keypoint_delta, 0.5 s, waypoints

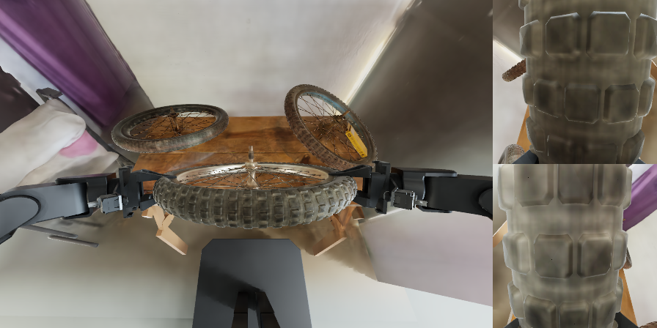R 203 338 146, -90 35 24, -1 -59 81, 35. L -179 346 142, 90 34 27, 3 58 -81, 35. Base. Camera 619, 0 87 50, 100 0 0

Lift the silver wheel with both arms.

R508451540498485497499537446 L508442543497494494500546442 B500500500
